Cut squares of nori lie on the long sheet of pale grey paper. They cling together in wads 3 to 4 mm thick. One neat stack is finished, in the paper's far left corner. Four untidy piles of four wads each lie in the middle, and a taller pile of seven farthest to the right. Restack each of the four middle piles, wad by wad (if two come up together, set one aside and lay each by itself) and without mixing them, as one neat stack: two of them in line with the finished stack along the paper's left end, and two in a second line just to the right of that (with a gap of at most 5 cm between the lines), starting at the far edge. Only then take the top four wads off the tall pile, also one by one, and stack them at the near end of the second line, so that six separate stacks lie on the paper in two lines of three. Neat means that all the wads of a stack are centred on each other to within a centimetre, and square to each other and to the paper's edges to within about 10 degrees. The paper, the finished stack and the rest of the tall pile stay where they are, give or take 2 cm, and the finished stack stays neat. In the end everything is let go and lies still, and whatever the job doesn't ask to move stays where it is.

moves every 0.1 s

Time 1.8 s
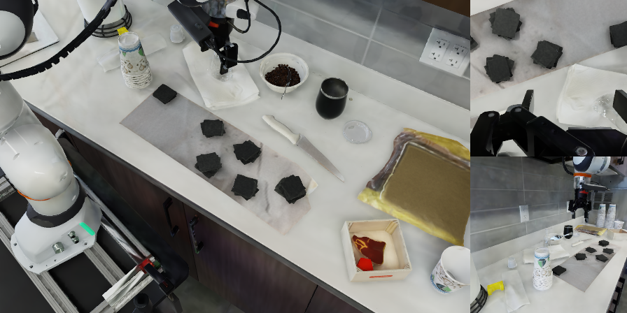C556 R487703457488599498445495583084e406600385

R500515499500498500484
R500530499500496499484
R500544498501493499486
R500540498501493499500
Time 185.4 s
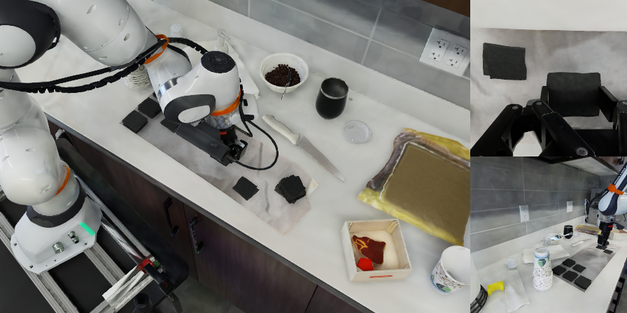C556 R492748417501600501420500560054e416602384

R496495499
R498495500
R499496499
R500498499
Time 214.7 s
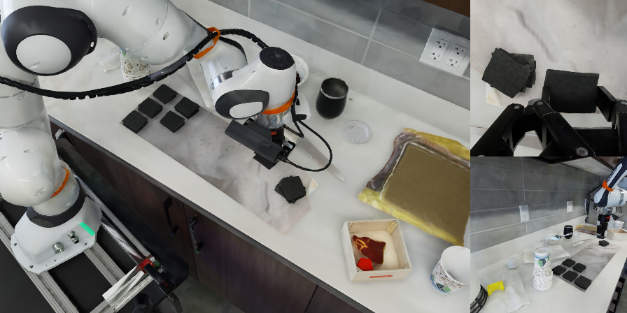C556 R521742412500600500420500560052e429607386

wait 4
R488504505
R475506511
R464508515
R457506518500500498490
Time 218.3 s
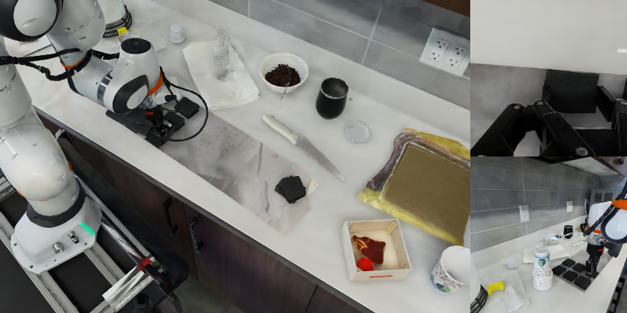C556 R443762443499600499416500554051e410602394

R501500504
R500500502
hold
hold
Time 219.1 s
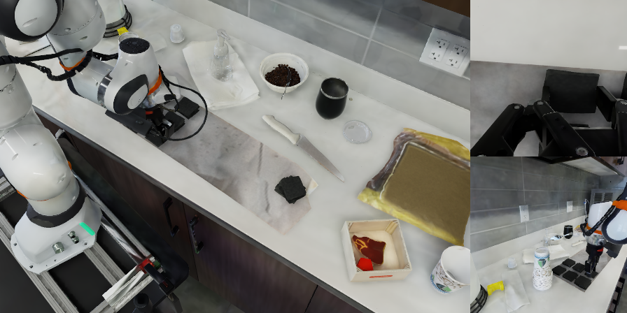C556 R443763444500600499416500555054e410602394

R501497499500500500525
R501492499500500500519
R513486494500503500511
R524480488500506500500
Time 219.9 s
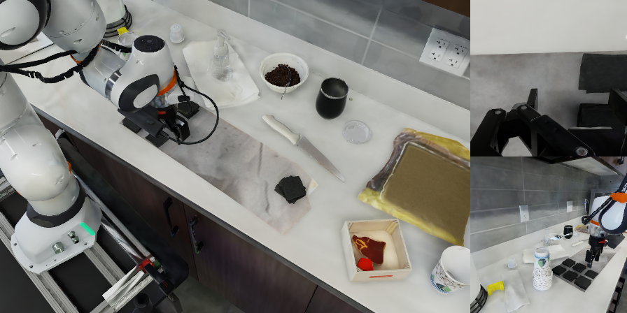C556 R456756439501600500423501564076e408601389

R544484475500506501500
R540489477500506502500
R540493476499506502500
R541496477499506502500
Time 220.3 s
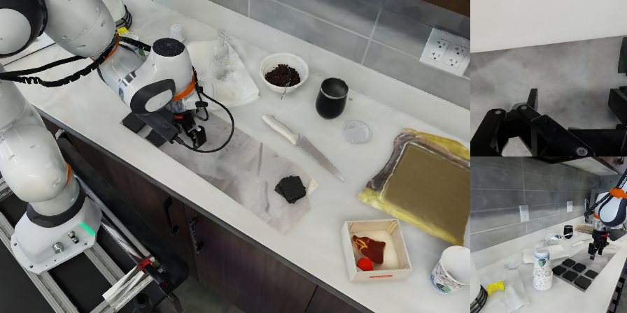C556 R468753432502600501429501570076e409600386

R540498479499505502500
R542500478499505503500
R543501477499505503500
R542501478499504503500
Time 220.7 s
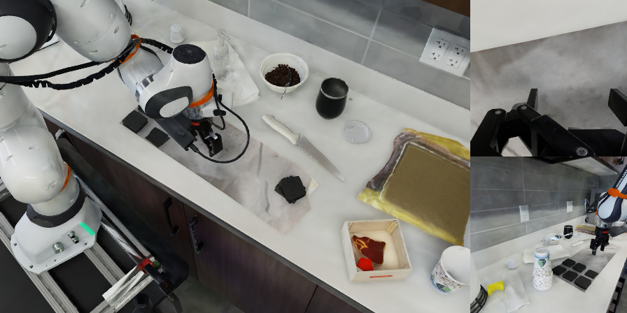C556 R480752426502600501435501576076e413601386

R543501478499504503500
R543501479499505503500
R541501480499505503500
R542501480499505503500
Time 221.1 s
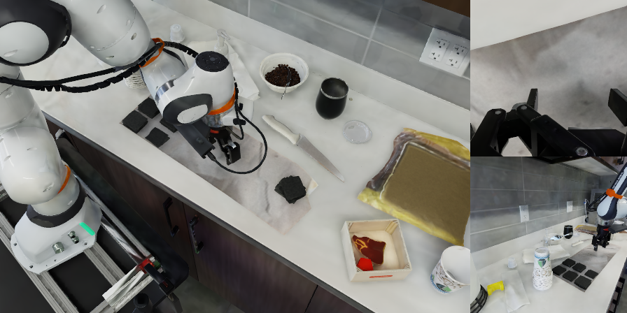C556 R492752420502600500441501581076e419603387

R543502479499505503500
R541501480500504503500
R542501480500505503500
R543501480500505503500
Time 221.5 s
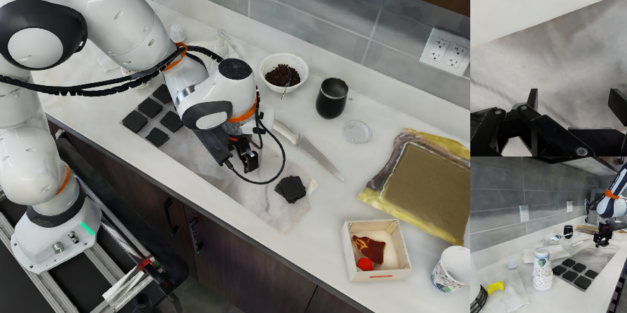C556 R505752414503600499447502585076e426605387

R541501482501505503500
R542501482501505503500
R543501482501506503500
R541501483501506504500
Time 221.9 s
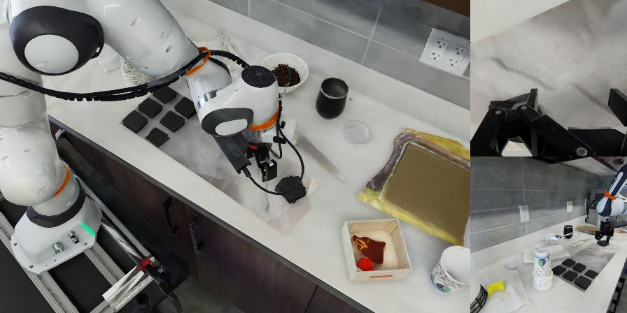C556 R517752408503600498453503588076e432608387

R542502483502506504500
R541503484502506504500
R539503486502505503500
R529503491502503503500
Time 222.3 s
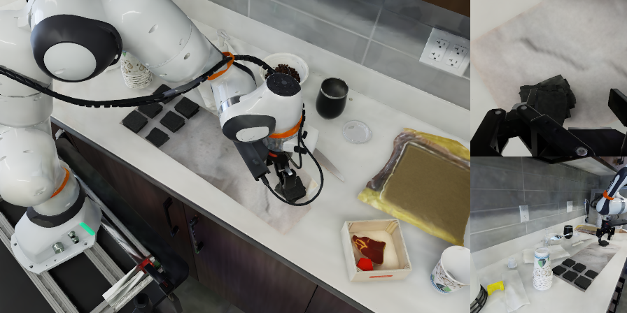C556 R529753402503600497460504592076e439612388

R524505494503503503500
R520506495503503503500
R518506495503503503500
R515506496503502503500
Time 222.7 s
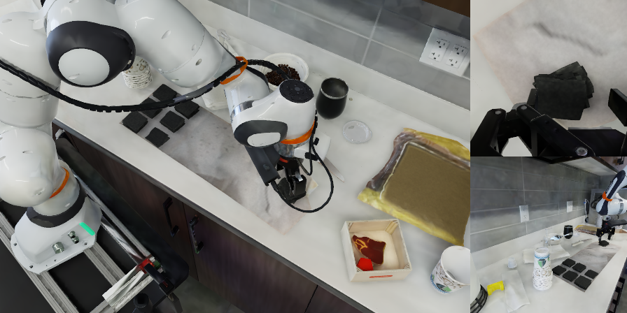C556 R535755399503600497464503593076e443615388

R513505497503502503500
R509503499503501503500
R507504500503502503500
R506505501503504503500
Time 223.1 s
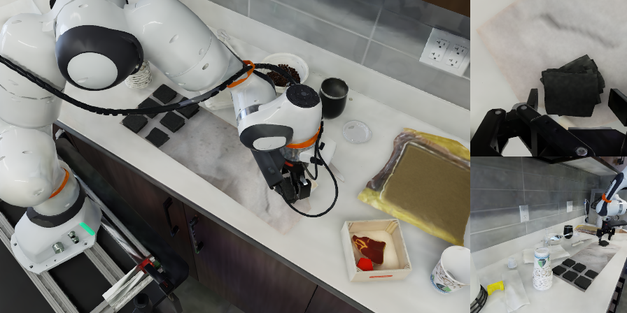C556 R538756398503600497466503594076e446617388

R505506501503505503500
R505506501503506503500
R503504502502504503500
R502502503502503503500
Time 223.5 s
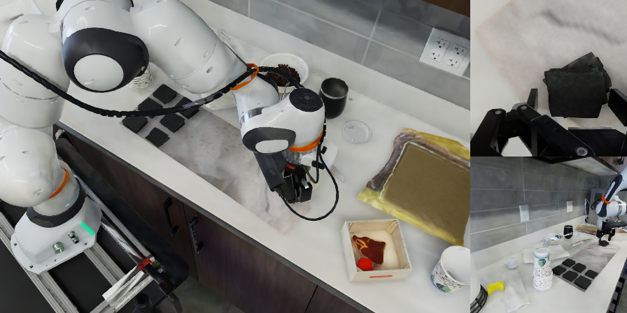C556 R539758397502600497469503595076e447619389

R501500503502502503500
R500498503503502503500
R500498503503501503500
R499498503503501502500
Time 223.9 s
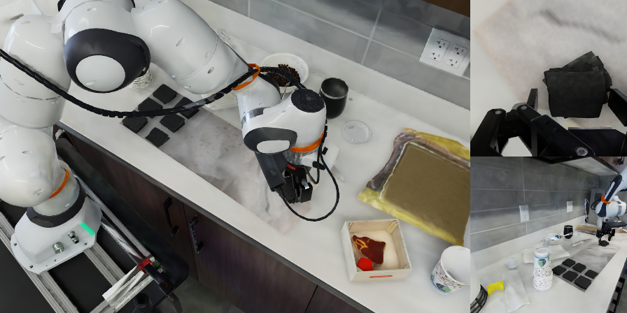C556 R539759397501600498471503596076e448619389

R500498503
R500499503
R499500502
hold
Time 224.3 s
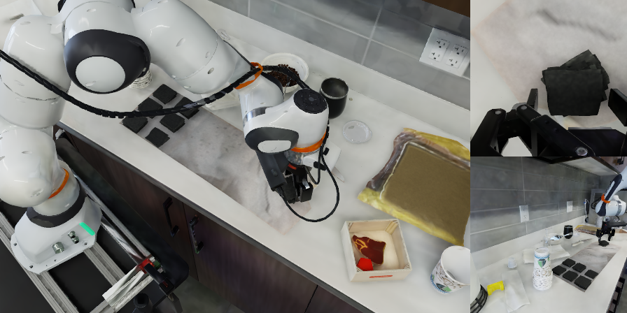C556 R539758398500600500472501596076e448619388

hold
hold
hold
hold
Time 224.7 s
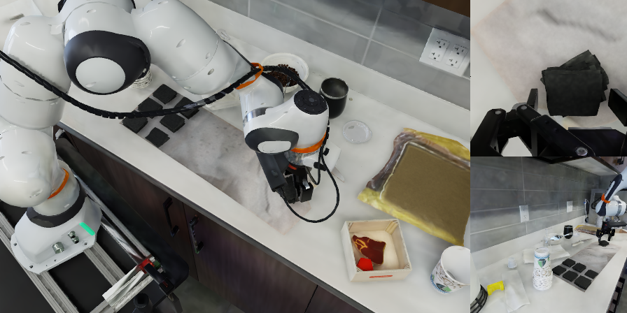C556 R539758398500600500471500596076e448619388

R500500500500500500460
R500500500500501500460
R500500500500501500460
R500500500499501500460
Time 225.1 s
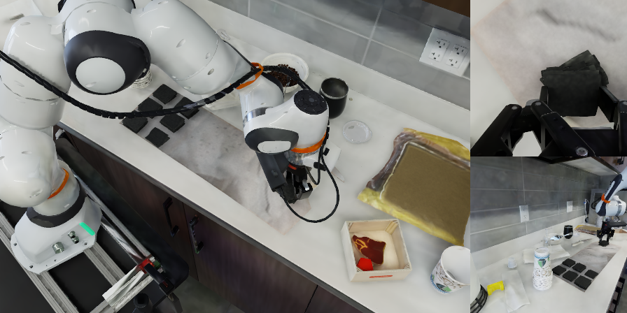C556 R539758398500600500471500596054e448619388

R500496500499500500460
R500492500499500500460
R493488506499492500460
R486484511499484500460
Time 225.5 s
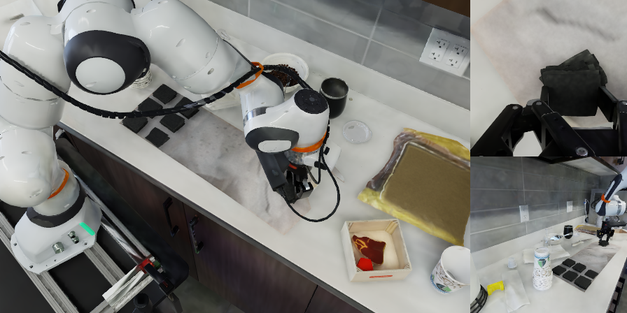C556 R539758399500600500468500595054e447619388

R477481517499477500490
R469479520499473500490
R463478521499472500490
R462479519498474500490
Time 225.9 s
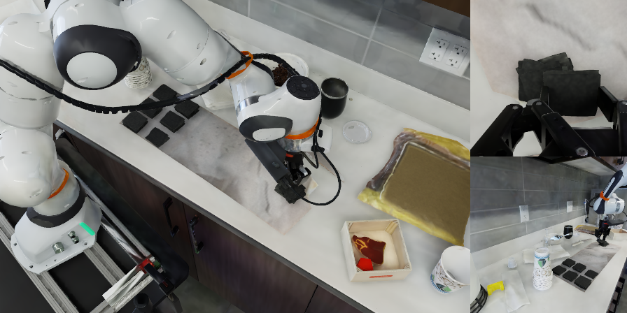C556 R535755405499600501448499585054e444616388

R466482513498479499490
R467472512498478499490
R466463514498476499490
R472467509498481499490
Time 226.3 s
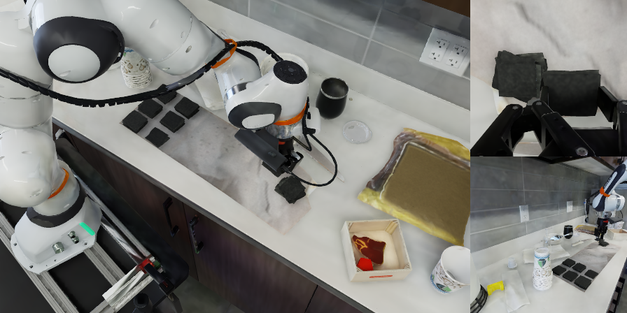C556 R526748412499600501429498570054e437611387

R479475504498488499490
R485486498498494499490
R489494495498497499490
R491497495498498499490
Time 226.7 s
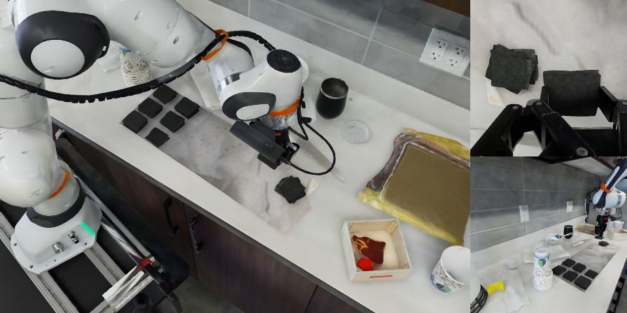C556 R524744413499600501424499566054e433609387

R492497495
R494496497
R497496498
R499497499
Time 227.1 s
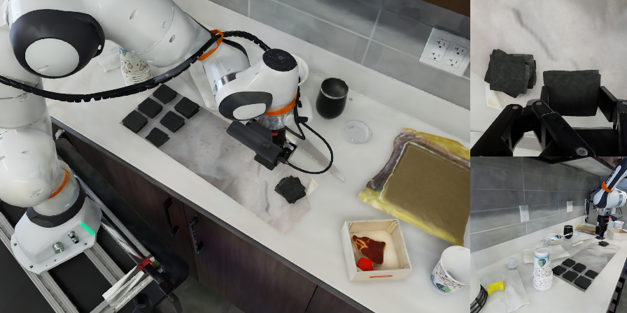C556 R522743412499600500423500564054e431608386

hold
hold
R502501500
R502502501
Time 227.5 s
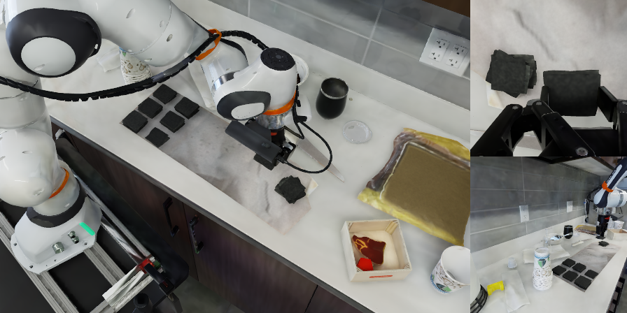C556 R521743412500600500423500564054e430607386

R502501501
R502501501
R501501501
R501501501
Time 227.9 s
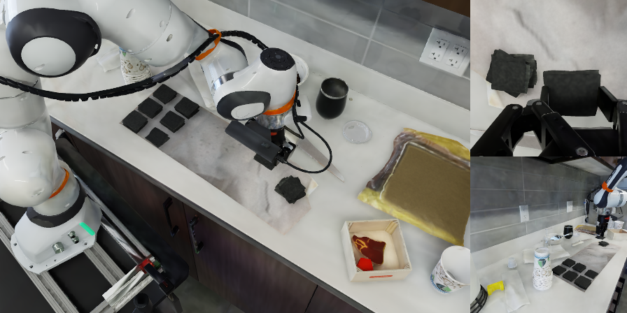C556 R522743412500600500423500564054e430607386

R501501501
R501502500
R501502500
R501502500
R501501500
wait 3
R489503505
R475504511
R463506516
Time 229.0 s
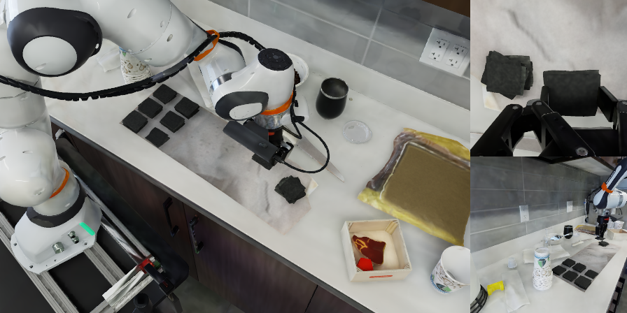C556 R519745414500600499424500565054e430607387

R454505518500499500490
R450502518
R448499516
R448497515
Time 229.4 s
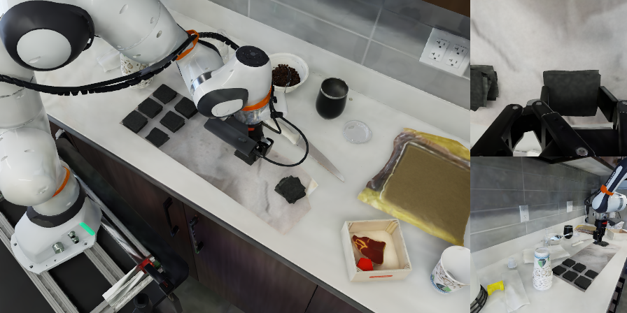C556 R507748420499600499423500564054e426606388

R448497514501499499490
R448498514
R449498514
R449499514
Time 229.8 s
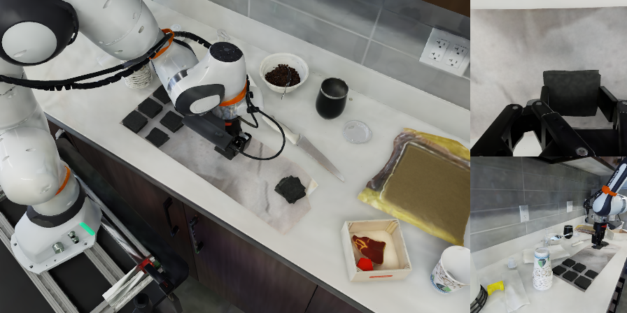C556 R494750425499600499422500563054e420603388

R450499514500499499490
R450499514
R450499514
R451499513
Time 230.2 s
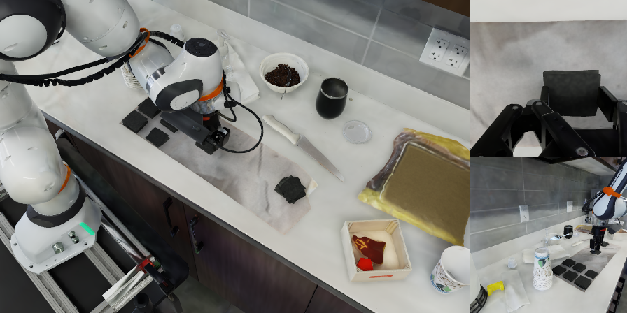C556 R480752431499600499422500562054e415602388

R451500513
R452500513501499499490
R452500513
R452501513
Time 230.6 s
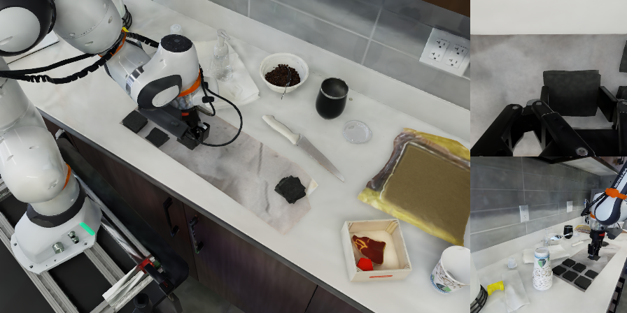C556 R467754436500600499421500561054e410601388

R452501513
R452504514
R452506514
R455509513501500500490
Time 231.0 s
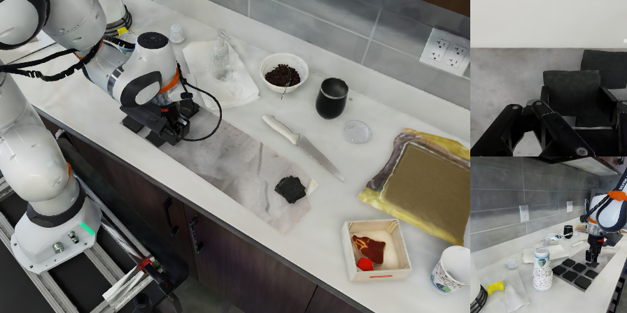C556 R453756441500600499420500560054e407601389

R457512511
R469514507
R478517504
R488513501
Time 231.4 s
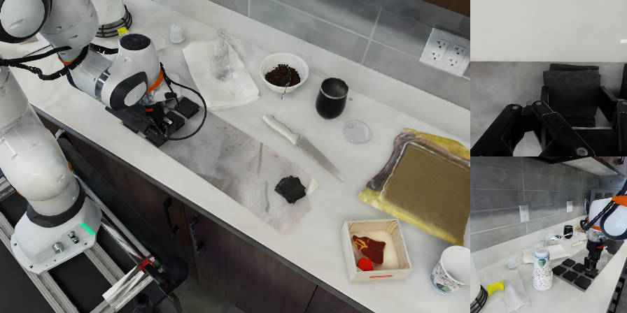C556 R444760444500600500420500560054e407601392

R494509500
R497505499
R498502499
hold
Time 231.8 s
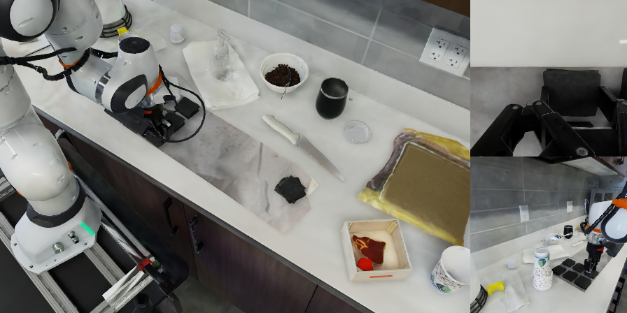C556 R443761444500600500420500561054e409602393

hold
hold
hold
hold
hold
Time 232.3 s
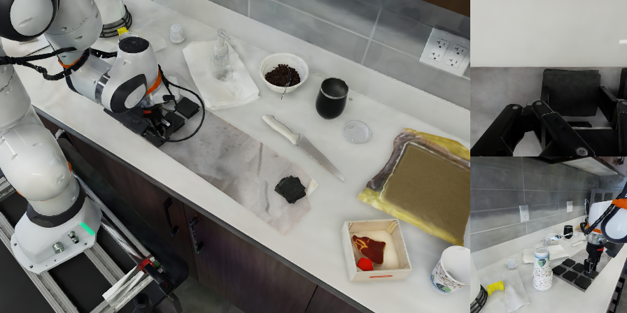C556 R443761444500600500420500561054e409602393

R501500498
hold
R500501499499500500514
R500501499499500500512
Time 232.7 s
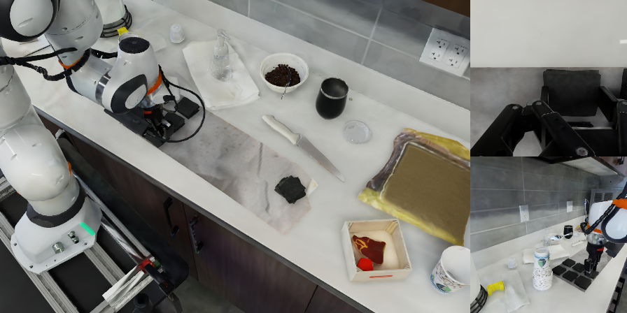C556 R443762444500600500421500561057e409602393

R501497499500500500519
R501492499500500500513
R513486494500501500505
R524480489
